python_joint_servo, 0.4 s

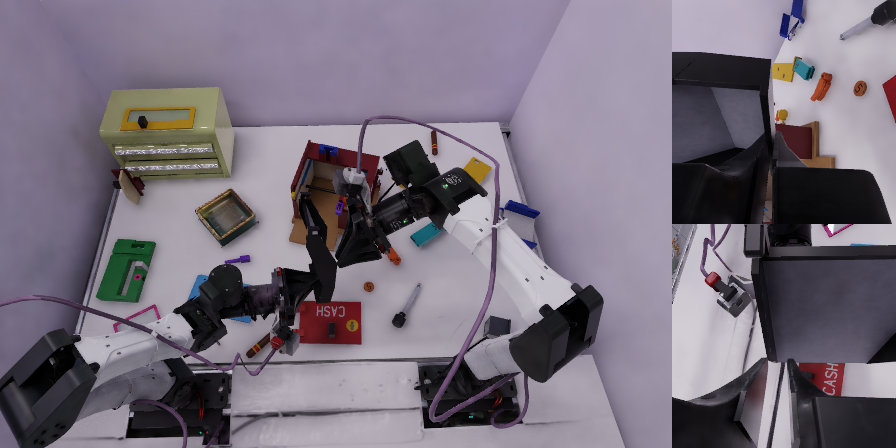R joints 30 82 82 -60 -66 -35, 172 -34 290, -28 89 -35, 93 15 -35, 17. L joints -48 62 15 38 35 75, 177 13 173, 13 -98 -13, -35 8 -93, 4. Camera -156 -6 958, 51 -3 -86, -4 -100 1
right.servo_j([0.522, 1.427, 1.428, -1.039, -1.153, -0.618])
right.gripper.move(0.017)
left.servo_j([-0.830, 1.088, 0.261, 0.666, 0.604, 1.314])
left.gripper.move(0.004)

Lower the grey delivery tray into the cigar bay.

right.servo_j([0.451, 1.450, 1.499, -1.237, -1.193, -0.782])
left.servo_j([-0.827, 1.092, 0.263, 0.656, 0.610, 1.320])
left.gripper.move(0.000)
